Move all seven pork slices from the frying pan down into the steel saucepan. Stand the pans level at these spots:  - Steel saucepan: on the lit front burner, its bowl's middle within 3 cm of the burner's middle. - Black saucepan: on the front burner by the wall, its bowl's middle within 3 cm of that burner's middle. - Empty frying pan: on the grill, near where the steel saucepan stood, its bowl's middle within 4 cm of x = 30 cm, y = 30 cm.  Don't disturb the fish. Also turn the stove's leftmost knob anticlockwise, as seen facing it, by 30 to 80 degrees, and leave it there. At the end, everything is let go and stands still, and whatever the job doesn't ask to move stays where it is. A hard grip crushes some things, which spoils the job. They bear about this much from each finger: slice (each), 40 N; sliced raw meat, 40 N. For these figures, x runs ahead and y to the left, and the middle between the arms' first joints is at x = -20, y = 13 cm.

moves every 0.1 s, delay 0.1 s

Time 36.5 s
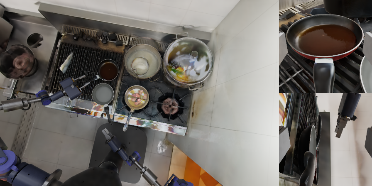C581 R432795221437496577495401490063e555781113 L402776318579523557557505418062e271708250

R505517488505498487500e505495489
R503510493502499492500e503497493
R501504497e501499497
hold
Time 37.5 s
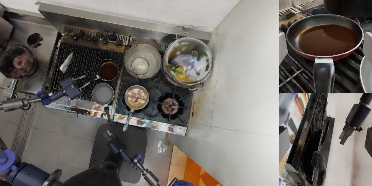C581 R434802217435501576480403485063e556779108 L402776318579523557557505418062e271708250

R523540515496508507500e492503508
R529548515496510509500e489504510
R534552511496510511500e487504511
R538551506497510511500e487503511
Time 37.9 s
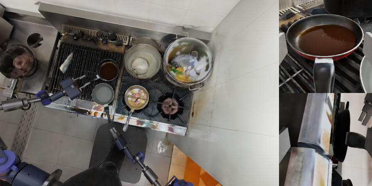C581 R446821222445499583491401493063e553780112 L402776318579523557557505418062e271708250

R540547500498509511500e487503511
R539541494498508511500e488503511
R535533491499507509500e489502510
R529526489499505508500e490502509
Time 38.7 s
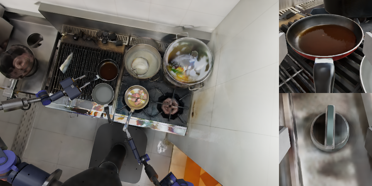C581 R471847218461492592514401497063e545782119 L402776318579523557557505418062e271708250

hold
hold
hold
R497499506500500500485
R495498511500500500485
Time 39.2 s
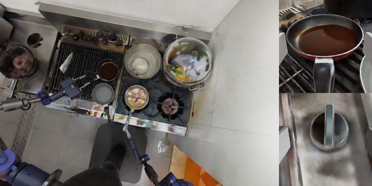C581 R470846219461491592515401497058e545782119 L402776318579523557557505418062e271708250

R495498513500500500494
R495498514
R496498510
R496498509501500499483
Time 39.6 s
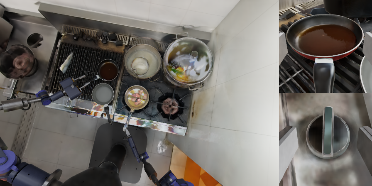C581 R469846223461491592515401497049e544783122 L402776318579523557557505418062e271708250

R496499511500500499483
R495498514500500500494
R495498513
R496498510
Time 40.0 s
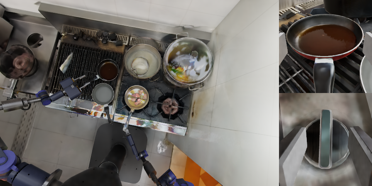C581 R467845228461491592515401496034e543783124 L402776318579523557557505418062e271708250

R498499504500500500477
R500500501500500500477
R500500500500500500492
hold
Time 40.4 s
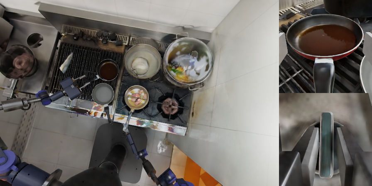C581 R466845230461491592514401497014e542783125 L402776318579523557557505418062e271708250

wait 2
R500500500499500492500
R500501500497500483500
R501501499496500481500
R501501499495500481500
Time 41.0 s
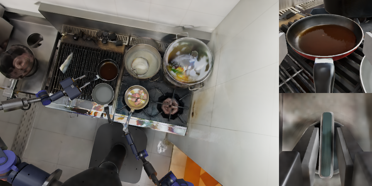C581 R466845230461500592498400499014e545782119 L402776318579523557557505418062e271708250

R501501499496500481500
R501501499496500481500
R501500500496500481500
R501501499495500482500
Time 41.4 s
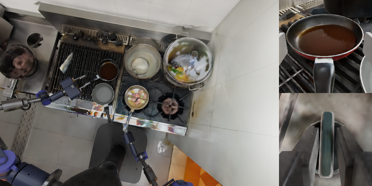C581 R466845230463516591470405504014e544778109 L402776318579523557557505418062e271708250

R501501499496501482500
R500500500496501481500
R500500500496500481500
R501501499496500482500e464480486
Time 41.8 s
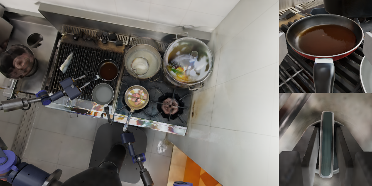C581 R466846230470531590444418509014e535772101 L402776318579523557557505418062e271708250

R500500499497501490521
R499499500499501498521
R499499500500500500507
hold
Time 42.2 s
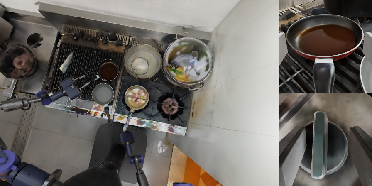C581 R465845230475537589435425512035e526767098 L402776318579523557557505418062e271708250

hold
hold
R501498496500500500510
R502496492500500500510
R503497490
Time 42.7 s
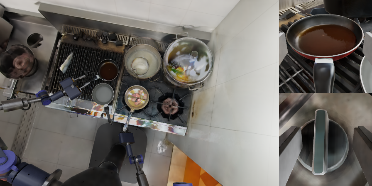C581 R466844229475537590434426512043e526767097 L402776318579523557557505418062e271708250

R503497491
R502499494
R503487488
R505474480
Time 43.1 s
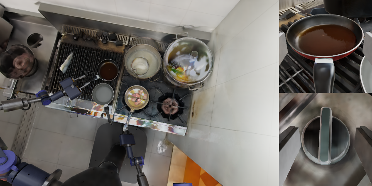C581 R467843226475537589434426512045e527765093 L402776318579523557557505418062e271708250

R503483485
R501496494
hold
hold
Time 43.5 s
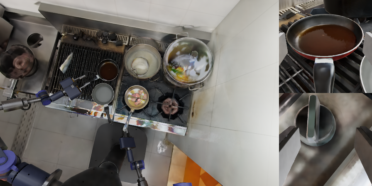C581 R468837221475537589434426512045e528761087 L402776318579523557557505418062e271708250

L502506502
L505511504499500501500
L506512505498500502500
L506512505
L506512505499500502500
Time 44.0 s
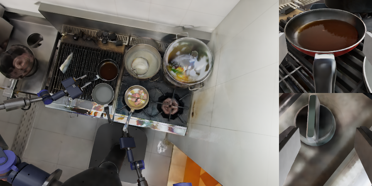C581 R468837221475537589434426512045e528761087 L403780319578525557557505418062e273710251

L506512504
L506512505499500502500
L506512505498500502500
L506512505498500502500
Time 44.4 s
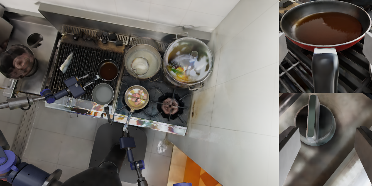C581 R468837221475537589434426512045e528761087 L405785321578528556557506418062e276713254

L506512505
L506512504499501502500
L506512504
L505511505499500502500
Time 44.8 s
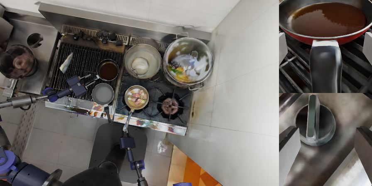C581 R468837221475537589434426512045e528761087 L407790324577532555557505418062e279715256

L506512505498500502500
L506512505498500502500
L506511505
L503507503499500501460e503507499
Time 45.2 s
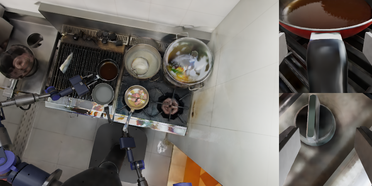C581 R468837221475537589434426512045e528761087 L410795326576535554556505418062e282717258

L501502500499500500460e499505497
L500490497500501500460
L501480495501502500464
L501472483501503499464
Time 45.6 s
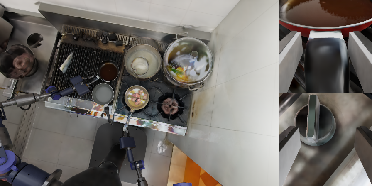C581 R468837221475537589434426512045e528761087 L411795324577537553555505417037e281717257

L502466474501504498464
L502465469500504498490
L502466469501503499490
L503465469501503499490
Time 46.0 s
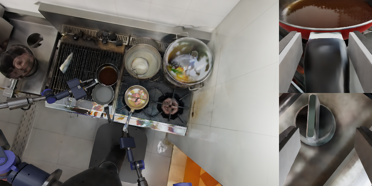C581 R468837221475537590434426512045e528761087 L412782313580535549550505414037e275712253

L502465469500504498490
L501479483
L500493497
hold
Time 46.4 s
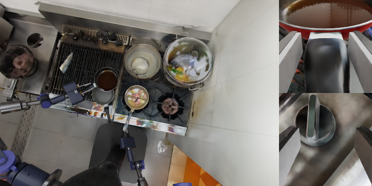C581 R468837221475537590434426512045e528761087 L412772304583533546547505412037e270707249

hold
hold
L507499497499501500490e504502504
L527499488498504500490e514507514
L553497473497510499490e528513526
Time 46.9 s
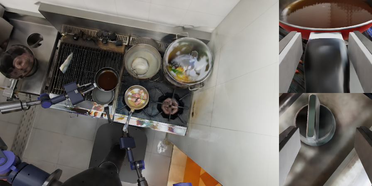C581 R468837221475537590434426512045e528761087 L415772303583534544546504411037e272708252

L572494458495515499490e541514535
L581491445496519500490e552510541
L581487435497522501490e559504542
L573486430498523502490e560497538
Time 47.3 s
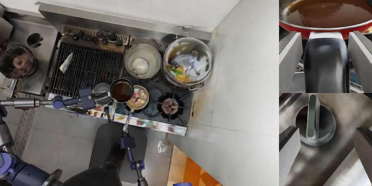C581 R468837221475537590434426512045e528761087 L444770284591536522524499403037e289712265

L559487433499521502490e556492532
L542489445500517502490e545490523
L523493466500510502490e528492513
L509497487500504501490e511496505
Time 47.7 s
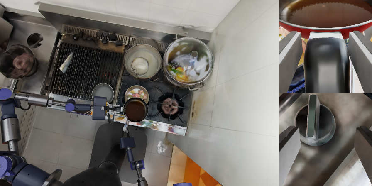C581 R468837221475537589434426512045e528761087 L465765259592539497497499400037e309710277

L502499498
hold
hold
hold
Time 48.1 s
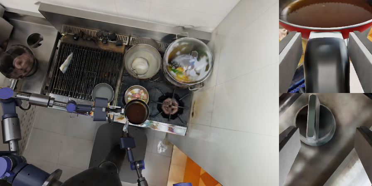C581 R468837221475537589434426512045e528761087 L467765258592540495495499400037e312709278

L506500501500499499490e504504500
L520502506500497498490e518511503
L539504511501494497490e537518506
L556505513501491497490e554525505
L568508510500489497490e567532501
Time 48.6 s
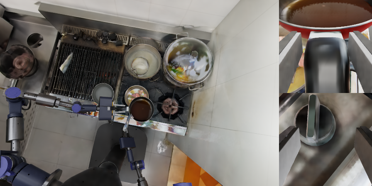C581 R468837221475537589434426512045e528761087 L478766262593537502502501400037e322714279

L574510504499487497490e577536494
L574513498499486499490e581537485
L569516488498486502490e581536476
L561518479496486504490e576532469
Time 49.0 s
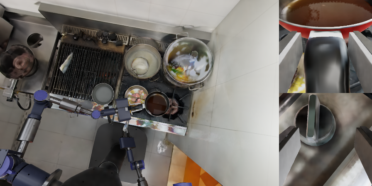C581 R468837221475537589434426512045e528761087 L508771265591535521522500403037e352728276

L550519473495488505490e568527465
L538518471495490506490e555521465
L526514474496493505490e541515471
L515508480497497503490e524508482
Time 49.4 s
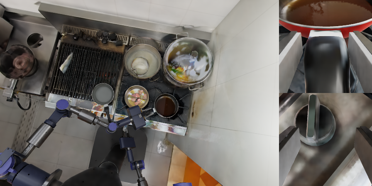C581 R468837221475537589434426512045e528761087 L526779256583544534539497408037e378739263

L506503491e509503492
L502500498
hold
hold
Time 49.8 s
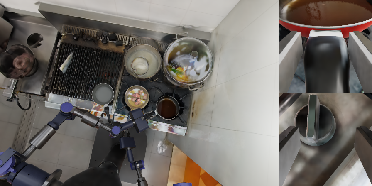C581 R468837221475537589434426512045e528761087 L529781253582546535541496409037e383741259

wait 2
L505502501501498500490e506504493
L516509501502493499490e519515476
L526516498503489498490e531524457
L527518493504487499490e536525445
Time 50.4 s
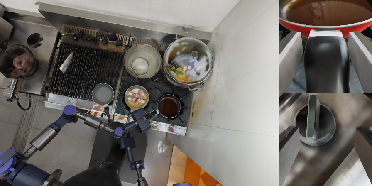C581 R468837221475537589434426512045e528761087 L533783254579544542547498412037e388744253

L521516489503488499490e533520445
L513510489502492499490e521512461
L505504494501497500490e509504483
L501501498
